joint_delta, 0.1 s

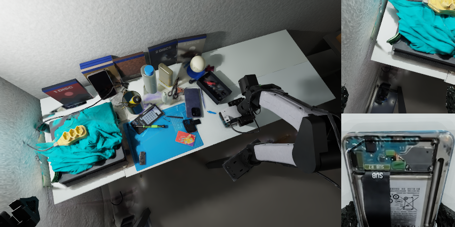R joints -27 81 38 -47 0 -103, 176 -399 12, -1 1 -100, 97 -24 -1, 74. L joints 13 78 100 -85 6 10, 276 359 308, 46 0 -89, 3 -100 1, 94. Camera 147 -1 768, 27 -19 -94, -56 -83 1

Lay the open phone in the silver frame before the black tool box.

R493501493513504487459
